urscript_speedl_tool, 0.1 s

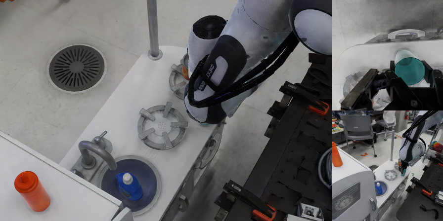R 106 1044 563, 6 100 -2, -56 2 -83, 48. Camera 1103, 0 88 47, 100 0 0

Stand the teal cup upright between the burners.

speedl(in_tool([0.001, -0.004, 0.001, 0.00, 0.00, 0.00]), a=5)
rq_move(230)
